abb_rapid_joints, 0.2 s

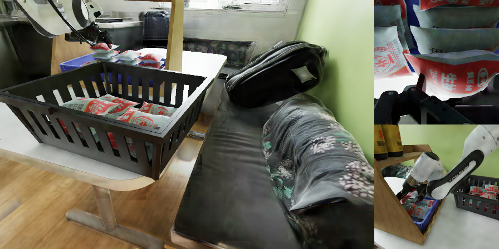R joints 18 58 14 -73 -36 173 21, 760 463 142, 55 37 -75, -56 83 0, 87. Camera 248 -528 323, 67 54 -51, 65 -76 4
MoveAbsJ [18.4,58.3,14.3,-73.5,-35.9,172.9,20.5], vmax, fine, tool0;
g_MoveTo 87.3;

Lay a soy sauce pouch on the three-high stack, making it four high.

MoveAbsJ [27.7,41.4,1.4,-93.1,-36.0,169.6,39.8], vmax, fine, tool0;
g_MoveTo 87.5;
